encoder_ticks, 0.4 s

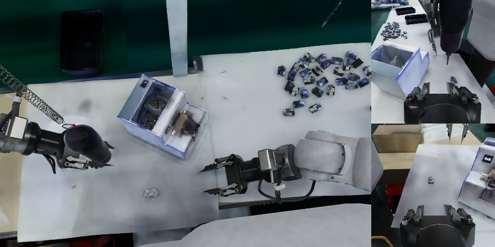R joints -127 -14 60 137 47 -8 -22, 210 -32 45, -1 76 -65, 100 1 0, 45. L joints 138 4 -95 -112 -50 -2 73, 285 177 121, -18 -77 -61, -97 23 1, 37. Camera 121 23 879, 28 -3 -96, -12 -99 0
598,1889,2733,3608,2586,1956,1793,45,3619,2092,964,773,1481,2025,2874,37

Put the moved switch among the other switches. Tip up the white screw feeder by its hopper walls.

562,1820,2759,3620,2623,1954,1864,46,3603,2150,947,838,1459,2010,2931,38
